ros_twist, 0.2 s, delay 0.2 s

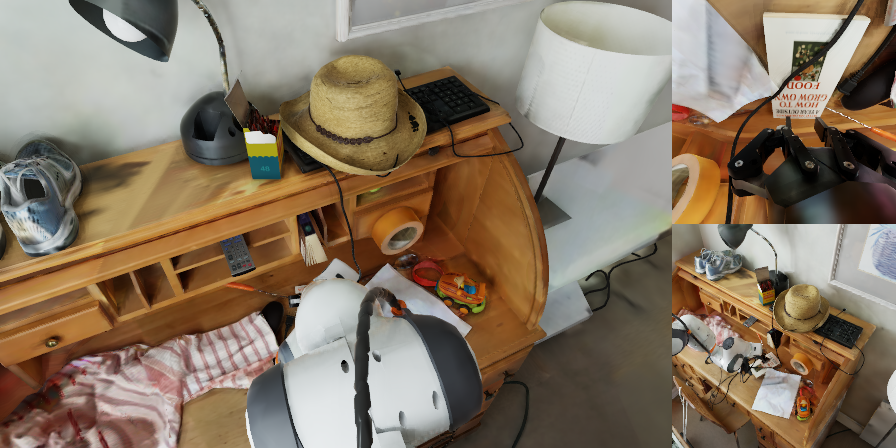R 702 -54 76, 59 -10 -80, 17 99 0, 42. Camera 117 89 993, 64 -21 -74, -32 -95 -1

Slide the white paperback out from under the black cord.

twist: {linear: {x: 0.170, y: -0.031, z: -0.045}, angular: {x: -0.07, y: -0.37, z: 0.00}}
gripper: {position: 0.042}
